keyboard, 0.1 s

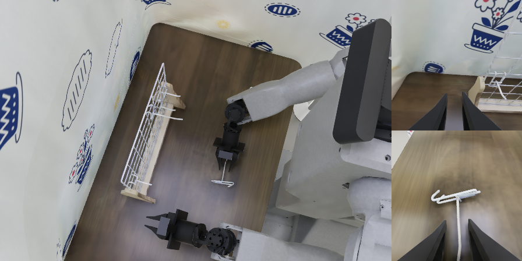R 97 1404 235, -14 59 -79, -97 9 24, 30. L -128 1152 42, -90 37 24, 25 -2 97, 19. Camera 1431, 0 97 25, 100 0 0

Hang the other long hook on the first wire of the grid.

R> a1 f1 s1
